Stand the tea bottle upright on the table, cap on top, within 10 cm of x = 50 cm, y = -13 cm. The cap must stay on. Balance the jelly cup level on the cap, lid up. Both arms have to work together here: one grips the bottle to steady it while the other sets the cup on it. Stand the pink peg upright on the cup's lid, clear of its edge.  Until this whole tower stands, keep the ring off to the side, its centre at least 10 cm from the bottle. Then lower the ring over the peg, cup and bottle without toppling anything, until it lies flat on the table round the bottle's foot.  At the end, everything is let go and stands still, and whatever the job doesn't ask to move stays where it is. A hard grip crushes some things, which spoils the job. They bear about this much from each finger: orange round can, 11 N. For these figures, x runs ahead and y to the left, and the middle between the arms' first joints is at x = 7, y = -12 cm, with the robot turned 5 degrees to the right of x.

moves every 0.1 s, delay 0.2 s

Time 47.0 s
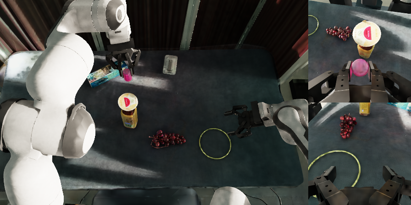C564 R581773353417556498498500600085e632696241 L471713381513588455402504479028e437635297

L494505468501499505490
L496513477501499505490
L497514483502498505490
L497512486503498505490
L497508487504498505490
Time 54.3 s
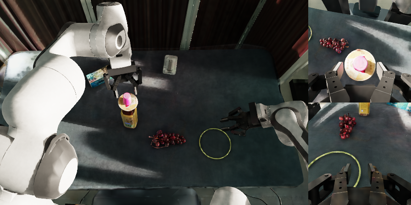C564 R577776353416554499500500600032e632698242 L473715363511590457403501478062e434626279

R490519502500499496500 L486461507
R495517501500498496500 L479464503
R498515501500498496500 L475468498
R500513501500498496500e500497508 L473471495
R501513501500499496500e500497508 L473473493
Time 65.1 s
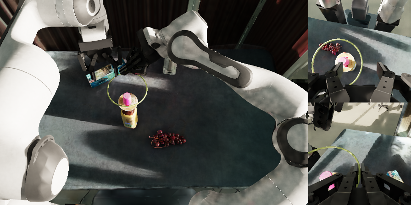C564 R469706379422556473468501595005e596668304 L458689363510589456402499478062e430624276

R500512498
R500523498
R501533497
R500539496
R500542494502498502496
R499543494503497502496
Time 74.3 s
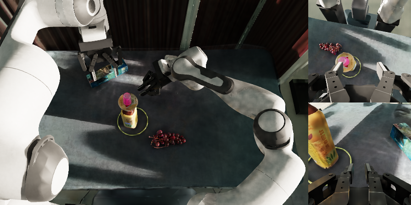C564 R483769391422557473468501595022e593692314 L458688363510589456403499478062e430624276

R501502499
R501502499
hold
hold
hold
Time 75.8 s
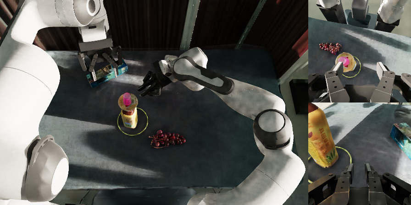C564 R484769391422556473468501595022e593692313 L458688363510589456403499478062e430624276

hold
hold
hold
hold
hold
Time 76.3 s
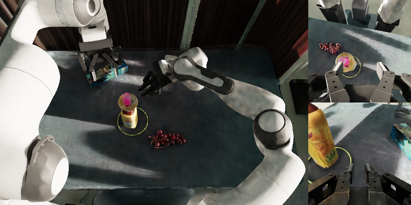C564 R484769391422556473468501595022e593692313 L458688363510589456403499478062e430624276

done
